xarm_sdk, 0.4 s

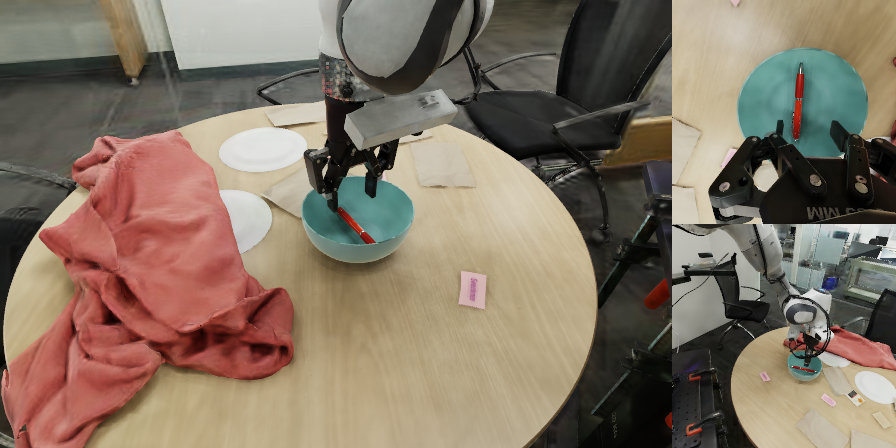R 620 32 82, 0 1 -100, 59 81 1, 64. Camera 449 483 447, 31 -69 -65, -92 -39 -1
arm.set_servo_cartesian([620.4, 32.3, 82.4, 179.6, -0.2, 144.0])
arm.set_gripper_position(616)

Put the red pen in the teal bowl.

arm.set_servo_cartesian([608.0, 34.2, 147.3, 180.1, -0.2, 143.2])
arm.set_gripper_position(848)
